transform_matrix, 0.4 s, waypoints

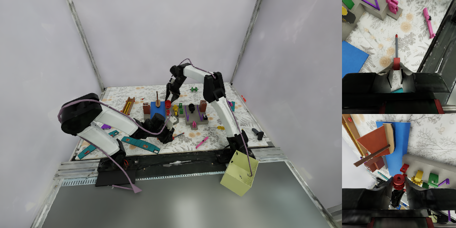R 403 25 97, 2 50 -87, -1 -87 -50, 35. L 132 30 33, 38 -70 -60, -87 -49 2, 20. Camera -381 67 707, 73 -6 -69, -8 -100 0
right matrix: 1.000 -0.007 0.022 0.403 -0.017 -0.868 0.496 0.025 0.016 -0.496 -0.868 0.097; gripper: 0.035
left matrix: 0.309 -0.874 0.375 0.132 -0.520 -0.486 -0.703 0.030 0.796 0.022 -0.604 0.033; gripper: 0.020

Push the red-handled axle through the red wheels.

right matrix: 1.000 -0.008 0.026 0.404 -0.019 -0.868 0.496 0.025 0.018 -0.497 -0.868 0.097; gripper: 0.000
left matrix: 0.512 -0.614 0.601 0.159 -0.330 -0.787 -0.522 0.027 0.793 0.069 -0.605 0.059; gripper: 0.000
